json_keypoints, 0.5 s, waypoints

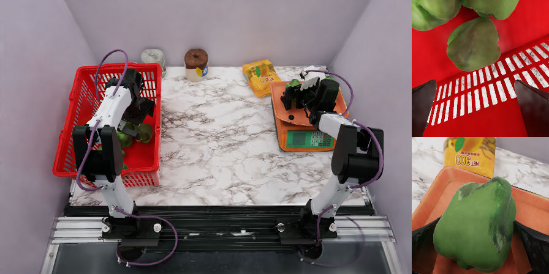R 502 -310 140, 89 30 -34, 35 -93 9, 85. L 365 289 120, 14 16 -98, 92 -38 7, 103. Camera -159 45 959, 49 0 -87, 0 -100 0
{"right": {"points": [395.6, -346.6, 181.0, 483.7, -261.4, 135.0, 520.7, -359.2, 144.5]}, "left": {"points": [347.8, 270.2, 237.7, 421.5, 266.0, 124.8, 307.6, 312.9, 116.1]}}

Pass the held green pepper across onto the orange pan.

{"right": {"points": [392.6, -345.7, 176.9, 485.4, -276.7, 130.1, 510.0, -340.3, 135.0]}, "left": {"points": [347.8, 270.2, 237.7, 421.7, 265.9, 124.8, 307.4, 313.0, 116.1]}}
